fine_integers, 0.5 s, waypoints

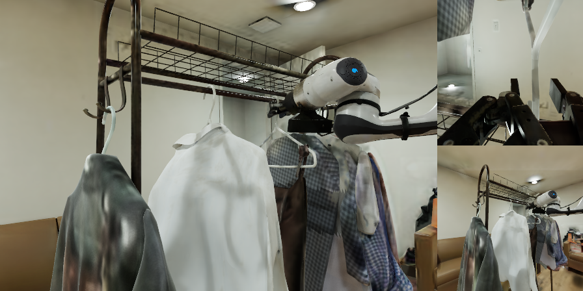R 794 -283 938, 84 -52 -14, 53 85 0, 40. Camera 335 580 803, 63 -77 4, -77 -64 -2
79378,-28251,93777,4703,16622,-4134,4003

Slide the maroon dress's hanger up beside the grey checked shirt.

79278,-28234,93579,4775,16613,-4194,0
